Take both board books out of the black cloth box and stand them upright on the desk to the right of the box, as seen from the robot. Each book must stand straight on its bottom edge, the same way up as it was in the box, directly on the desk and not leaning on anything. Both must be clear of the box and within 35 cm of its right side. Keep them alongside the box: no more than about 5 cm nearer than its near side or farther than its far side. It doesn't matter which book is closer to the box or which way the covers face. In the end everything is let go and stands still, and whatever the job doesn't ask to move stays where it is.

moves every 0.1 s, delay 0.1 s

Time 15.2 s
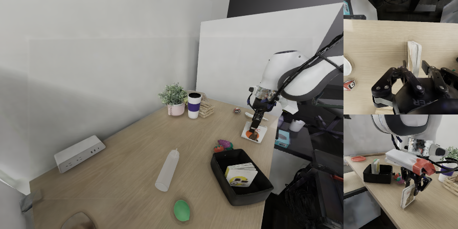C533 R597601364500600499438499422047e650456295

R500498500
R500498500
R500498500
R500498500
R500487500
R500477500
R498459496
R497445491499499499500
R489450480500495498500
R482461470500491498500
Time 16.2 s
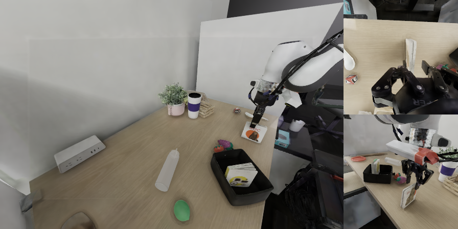C533 R595592363498600499438498421047e654454291

R477475462500489497500
R484489468500491496500
R485496467501491496500
R485498467501490496500
R482498464501489496500
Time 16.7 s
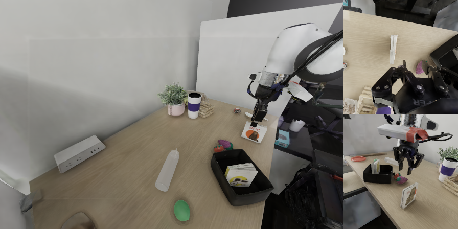C533 R585583352497600499449497414047e658451284

R486497470501491496500
R485497470501490497500
R484496469501490497500
R481496465501488497500
R485496471501490497500
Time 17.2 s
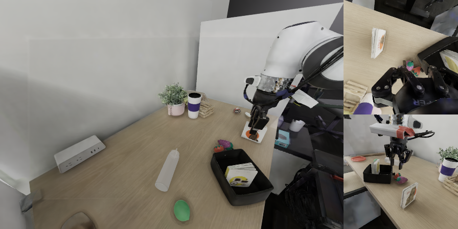C533 R575583339497600498462497408047e657451282

R484496470501489497500
R483496470501489497500
R479496466501487497500
R483496473502490497500
R481496472502489497500
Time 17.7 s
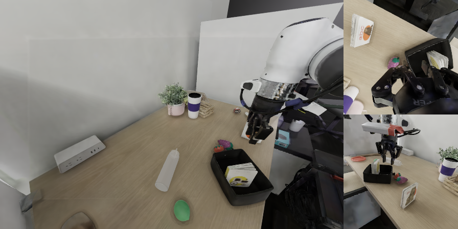C533 R568582327497600498474498404047e656451280

R479496472502489496500
R475496470502487496500
R480497476501490496500
R479499478501490496500
R481501481501491496500
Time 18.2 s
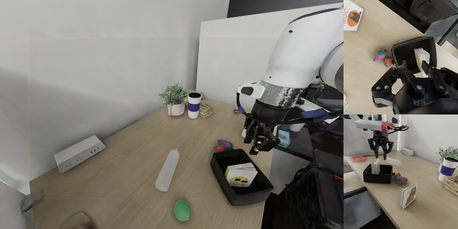C533 R559580314497600499488498401047e654451278

R480503483501491496500
R482503484501491496500
R485504488501493496500
R487504491502494496500
R489503494502495497500
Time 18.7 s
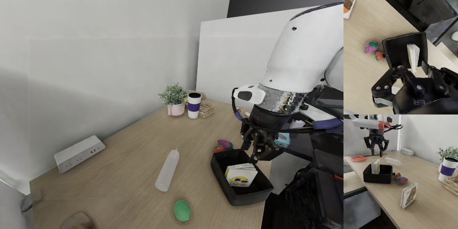C533 R554580307497600498496498400047e652451277

R491503496502495497500
R492503496502496497500
R492503496502496496500
R491503496502496496500
R492503497501496496500
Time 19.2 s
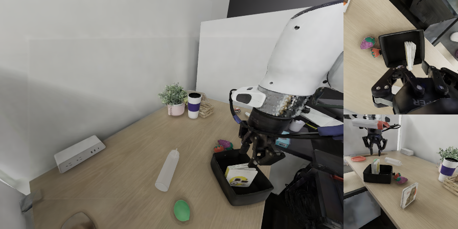C533 R551580303497600498501498400047e651452277

R494504499501497496500
R496504502501498497500
R497504503502499497500
R498503503502499497500
R497503503502499497500
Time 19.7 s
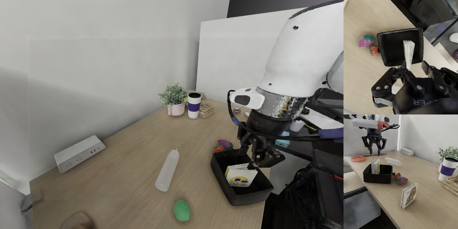C533 R550580303498600498503498400047e650452277

R498503502501500497500
R498503501
R498502500
hold
hold
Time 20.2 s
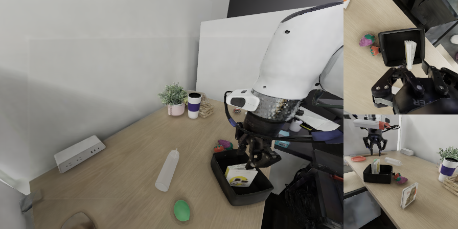C533 R549581303500600499504499400047e648453278

hold
R502498500
R502498500
R502498500
R502498500
R502498500
R502498500
R502498500
R502498500
R502499500
R502499500
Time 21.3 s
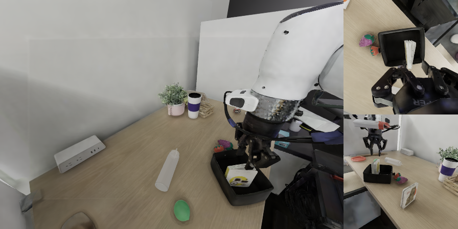C533 R549581303500600499503499400047e647453278

hold
hold
hold
hold
hold
hold
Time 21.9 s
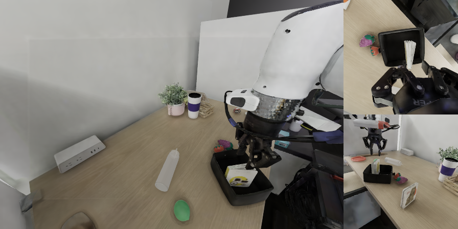C533 R550580303501600499503499400047e648453278

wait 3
R499510502
R499519503
R498529503
R496537504
R495539504
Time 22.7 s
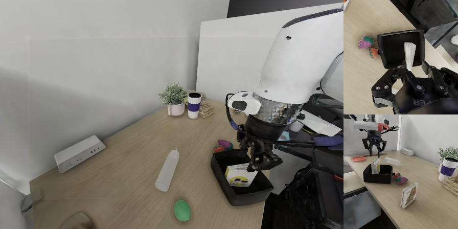C533 R551584303501600499503499400047e647453278

R494537505
R493531505
R493525505
R493520504
R493517504
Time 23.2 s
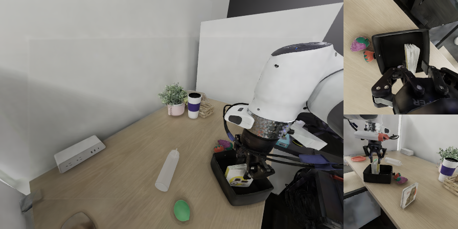C533 R551593303501600499503499400047e642455281

R493514504
R493513504
R494511504501500501460
R494510504501500501460
R494509504501500501460
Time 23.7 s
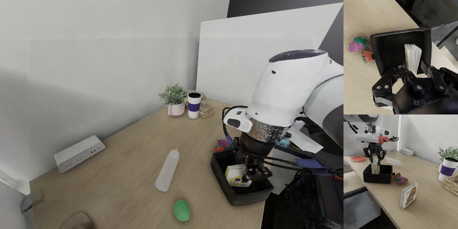C533 R551596303501600499503499400039e640456281

R494508504501500501465
R494508504501500500475
R495508503501500500484
R496507502500500500486
R496507501500500500486
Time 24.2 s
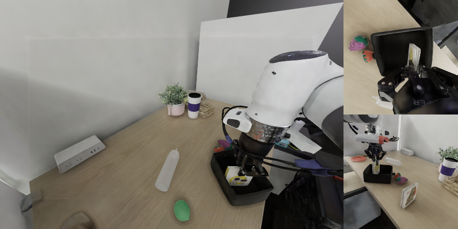C533 R551596303500600500503500400014e640456281

R496507501500500500486
R496507501
R496507501
R496507501
R496507501
R498506501
R499505501
R500500501
R502495501
R502484501
R503473501
R503458501
R504444501
R504440500
R505441498
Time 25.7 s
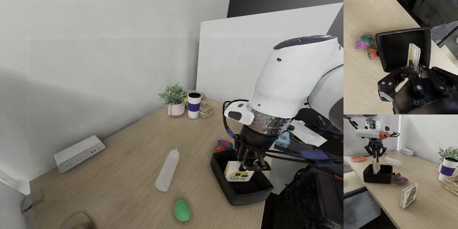C533 R550586305500600501503501400014e644454279

R505458496
R505473495
R504486494497500499490
R504492494497500499490
R503493494497500499490
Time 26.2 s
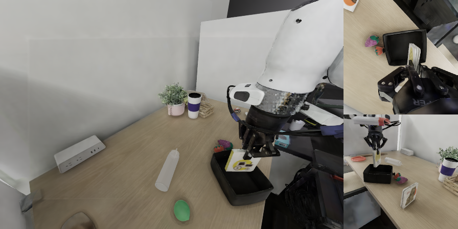C533 R551577305499600503503503400014e650452277

R503493494497500499490
R502493495497500500490
R501493496
R500494498
R500496499
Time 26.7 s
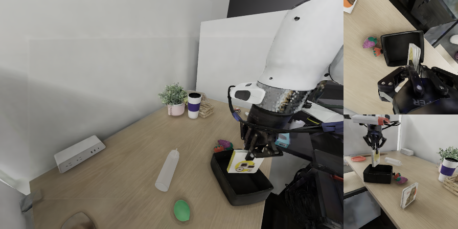C533 R551576304500600500502500400014e651452276

hold
hold
hold
hold
hold
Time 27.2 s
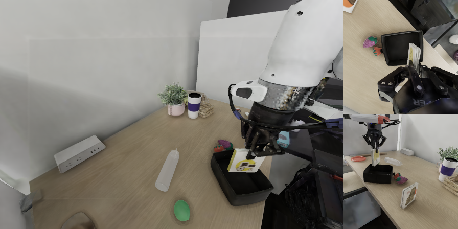C533 R551575304500600500503500400014e652451276

hold
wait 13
R505500508500503500490
R512500515500506500490
R521500526500511500490
R529499533500515500490
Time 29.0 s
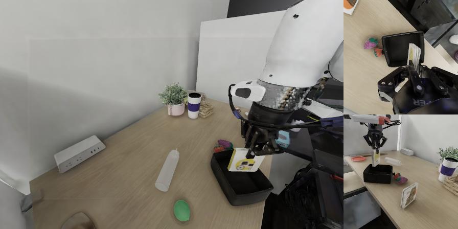C533 R553576307501600499499499400014e652451277

R528498530501514500490
R530495530501516501490
R531494530501517501490
R533493531501518501490
R535494534502518502490
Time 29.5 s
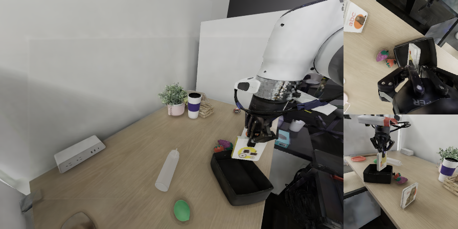C533 R563577320502600498481499402014e655451278

R536494534502519502490
R536494534502519502490
R536495534502519501490
R535496534502519501490
R534496534502518501490
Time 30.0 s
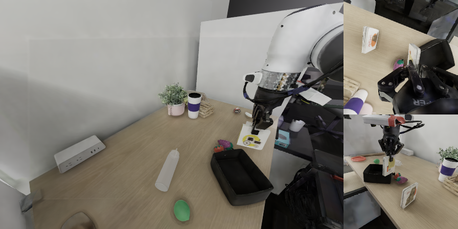C533 R575577334501600498460499408014e659450279

R532505533502518501490
R531513531502519501490
R528518528502518501490
R520530519502514500490
R511537511502509500490
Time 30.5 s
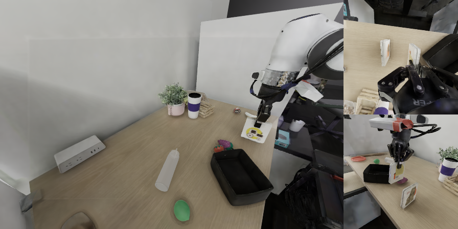C533 R585580345500600498443499418014e660450281

R504540505501506500490
R501535503501504500490
R499529503501503500490
R499523503501503500490
R499519502
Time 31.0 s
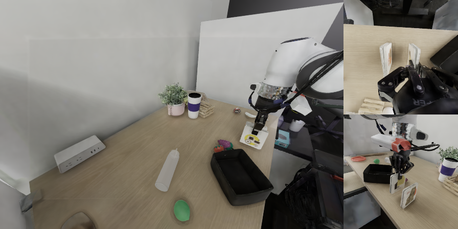C533 R587592347500600499439499421014e654452286

R499516502
R499512501
R499511501
R499510501
R499510501
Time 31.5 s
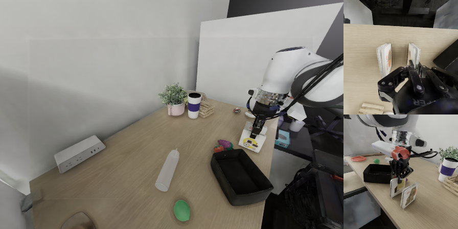C533 R587598347501600498439499421014e651454289

R499509501
R499510501
R499510500
R499510500
R499510500
R499510500
R499510500
R500510500
R500510500
R500510500
R500510500501501500534
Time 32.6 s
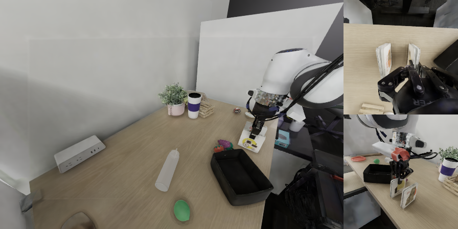C533 R587598347500600499438499421014e650454289

R500510500501501500534
R500510500501501500533
R500508500501501500524
R499504500501501500515
R499500500501501501506
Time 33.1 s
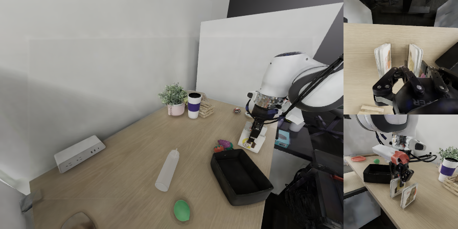C533 R587601348500600499438499421044e649455291

R499498499
R500497499
R501497499
R501497499
R501497499
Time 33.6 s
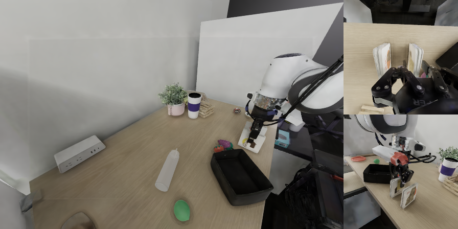C533 R586601348500600500438500422047e648455291

R501497499
R501497499
R501489499
R501482499
R501468499
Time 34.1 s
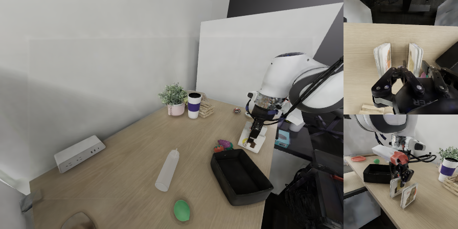C533 R586600348499600500437500422047e650454290

R502458497
R503446497499500498540
R503439498499500498540
R503442500499500498538
R504448502500499498529
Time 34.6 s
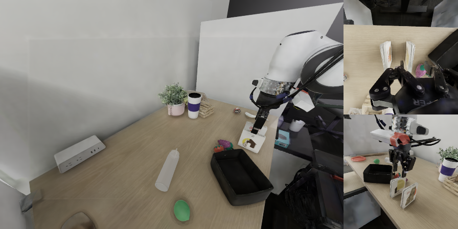C533 R585585347498600499437498422063e658451283

R505467503500499497520
R505483503500499497511
R504495504500499496500
R503500505500499496500
R503501505500499496500
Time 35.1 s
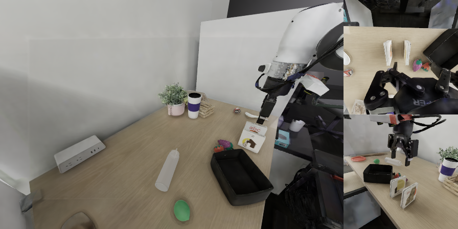C533 R586574346496600499437497423088e665449278

R503501505501499496500
R502501506501499496500
R500501505
R498501504
R498502503
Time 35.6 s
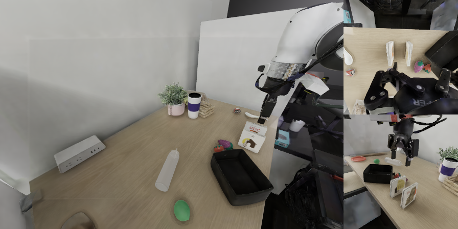C533 R587574347500600500438500422088e665449278

R498502502
hold
hold
hold
hold
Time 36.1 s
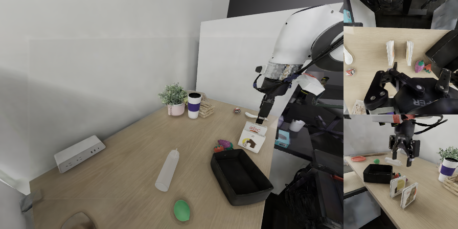C533 R586575348501600500438500422088e664450279

R501499499
R501499499
R501499499
R501499499
R501499499
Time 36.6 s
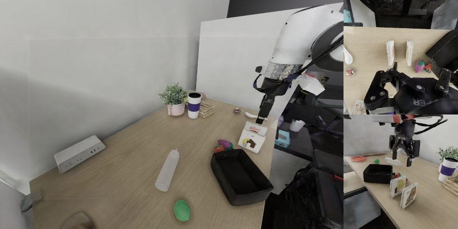C533 R586575348501600500438500422088e664450279

R501499499
R501499499
R501499499
hold
hold
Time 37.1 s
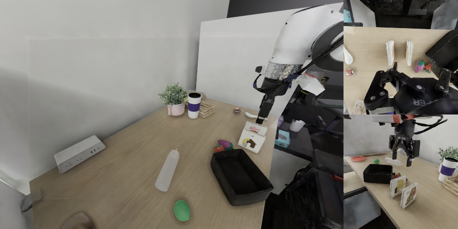C533 R586575348501600500438500422088e664450279

hold
hold
hold
hold
R501500499
done
